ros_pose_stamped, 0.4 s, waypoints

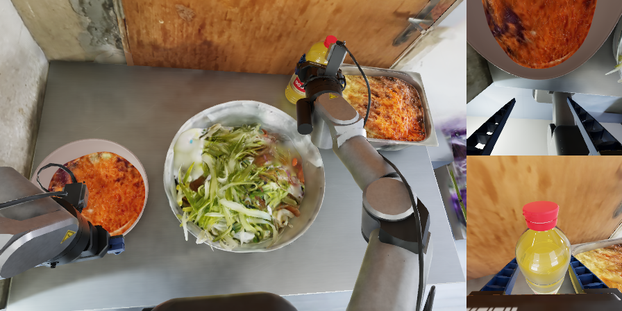R 727 -390 181, 91 -21 -36, -23 -97 0, 76. L 212 186 177, -10 -1 -99, 13 -99 0, 100. Camera 167 7 876, 35 -17 -92, -6 -98 16
right_pose: {position: {x: 0.7269, y: -0.3902, z: 0.1807}, orientation: {x: 0.820, y: -0.097, z: 0.561, w: 0.065}}
right_gripper: {position: 0.0757}
left_pose: {position: {x: 0.2122, y: 0.1858, z: 0.1773}, orientation: {x: 0.997, y: 0.067, z: -0.050, w: 0.003}}
left_gripper: {position: 0.1001}

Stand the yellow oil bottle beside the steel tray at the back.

right_pose: {position: {x: 0.7270, y: -0.3908, z: 0.1812}, orientation: {x: 0.820, y: -0.097, z: 0.561, w: 0.065}}
right_gripper: {position: 0.1006}
left_pose: {position: {x: 0.2121, y: 0.1857, z: 0.1774}, orientation: {x: 0.997, y: 0.066, z: -0.050, w: 0.003}}
left_gripper: {position: 0.1010}
